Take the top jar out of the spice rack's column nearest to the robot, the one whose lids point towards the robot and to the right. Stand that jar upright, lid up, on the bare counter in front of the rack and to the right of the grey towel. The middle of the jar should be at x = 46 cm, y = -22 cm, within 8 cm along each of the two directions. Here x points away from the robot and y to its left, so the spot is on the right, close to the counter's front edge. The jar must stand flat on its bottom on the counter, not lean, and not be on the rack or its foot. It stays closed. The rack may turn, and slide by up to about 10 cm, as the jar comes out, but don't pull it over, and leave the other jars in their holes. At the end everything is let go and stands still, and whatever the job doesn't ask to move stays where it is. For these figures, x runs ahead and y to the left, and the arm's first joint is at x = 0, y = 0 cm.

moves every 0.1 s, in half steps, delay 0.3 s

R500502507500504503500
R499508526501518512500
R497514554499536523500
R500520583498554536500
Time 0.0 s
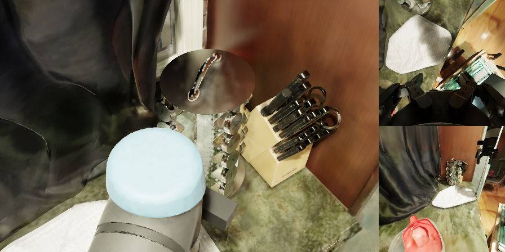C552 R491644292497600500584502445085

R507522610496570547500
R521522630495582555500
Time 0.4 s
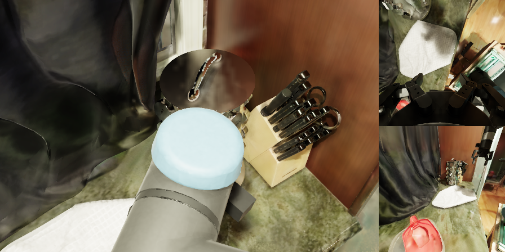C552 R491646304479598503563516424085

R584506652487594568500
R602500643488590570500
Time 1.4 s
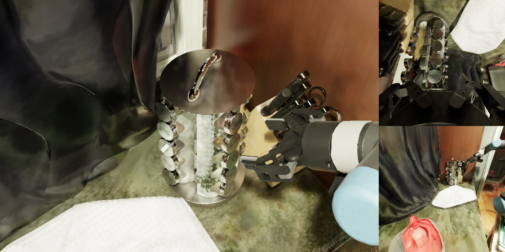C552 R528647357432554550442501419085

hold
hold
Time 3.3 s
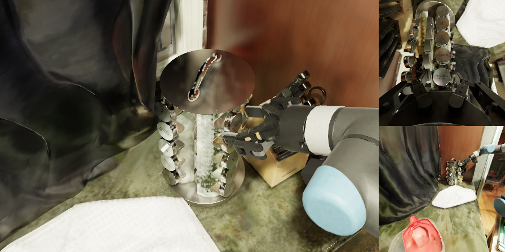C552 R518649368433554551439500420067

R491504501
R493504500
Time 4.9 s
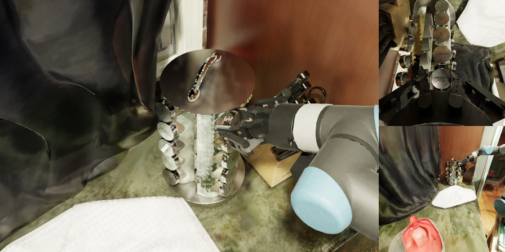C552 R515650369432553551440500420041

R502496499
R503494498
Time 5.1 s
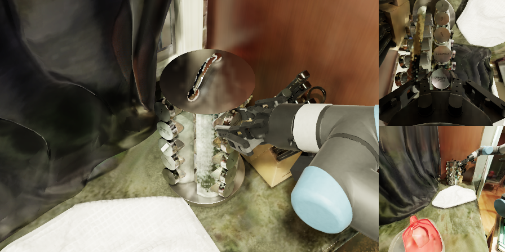C552 R515650369432553551440500420041

R513490491
R521488485
R528486480
R528488480
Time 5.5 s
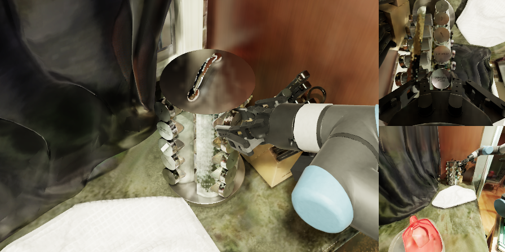C552 R516650369432553551440500420041

R528488480
R528488480
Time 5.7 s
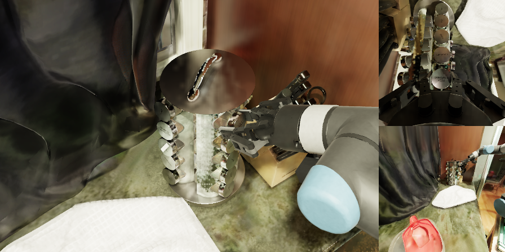C552 R518649367432553551440499420041

R528488480
R528488480
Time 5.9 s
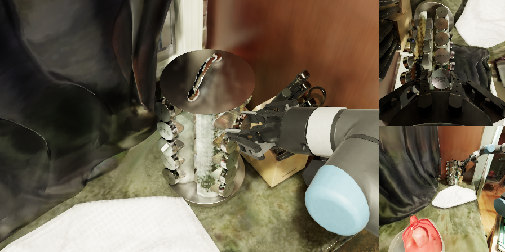C552 R521649365432553551440499420041

R528488480
R528486480
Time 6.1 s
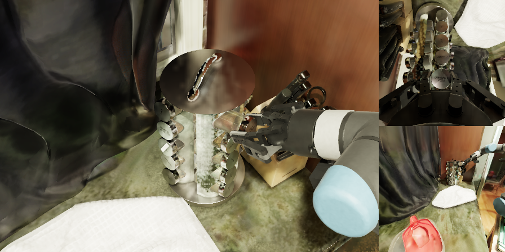C552 R524648363432553551440499420041

R528486480
R524488483
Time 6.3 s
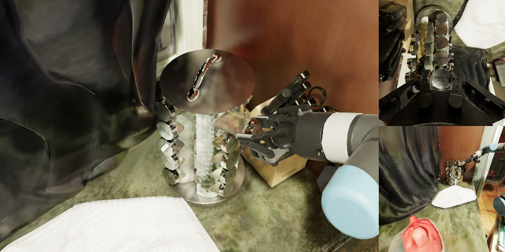C552 R525648362432553551440499420041

R518490487
R513482476497500492490
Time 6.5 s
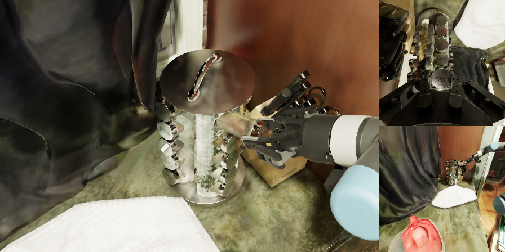C552 R528647360432553551440499420041

R513472464492500486490
R518462450483500476490
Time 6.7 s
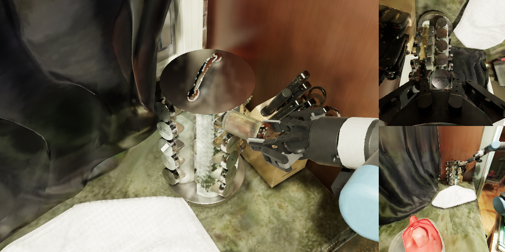C552 R530647359432554550440499420041

R521460446478500469490
R514472465485500479490
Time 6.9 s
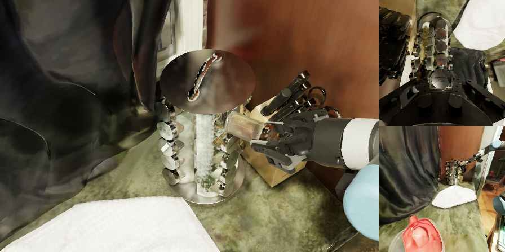C552 R530645356434557549440500420041

R504486485496500491490
R498494501
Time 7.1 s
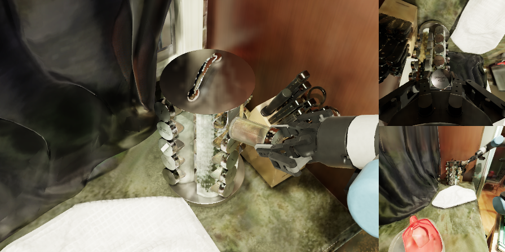C552 R532642351440566545440499420041

R499496498
R499496498
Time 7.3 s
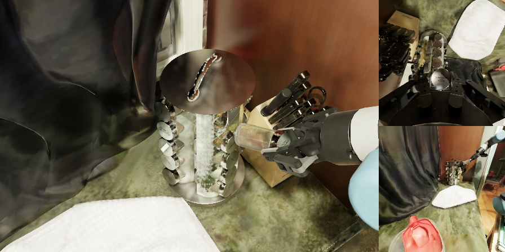C552 R533641349442569543440500420041

hold
hold
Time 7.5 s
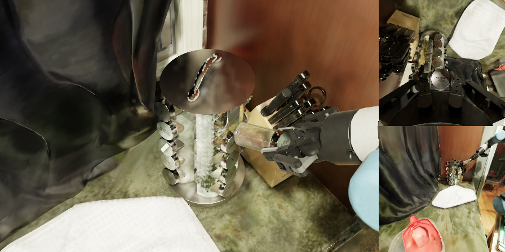C552 R533640350442569543440500420041

hold
R499506498497500500490
R498526497491498494490
R494556492482496488490
R491588487473496483490
R492612481468494479490
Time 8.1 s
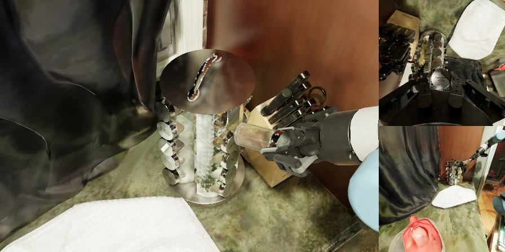C552 R533641349443571542440499420041

R494628475461494473490
R499638471458494466490
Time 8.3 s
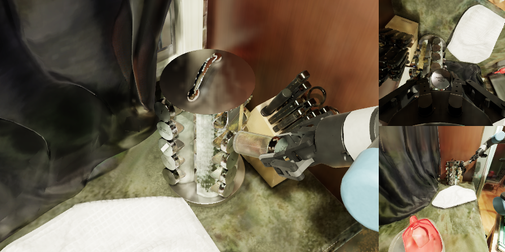C552 R532648348446577536441497419041

R501640467457496460490
R507638465459496456490
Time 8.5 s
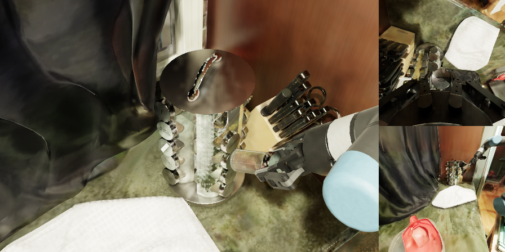C552 R532659346452584526443492418041

R513628466462496453490
R518616467464496450490
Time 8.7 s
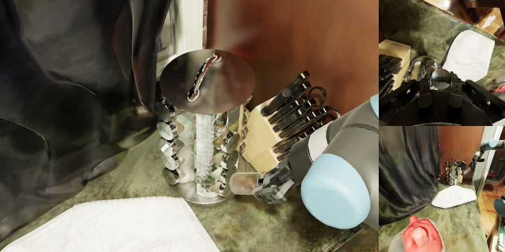C552 R532674342467594510442488419041

R521600470468496449490
R520584473474498450490
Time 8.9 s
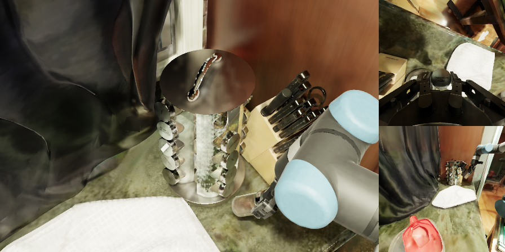C552 R534685339482598498441488420041

R519570479479498453490
R517554483484498457490
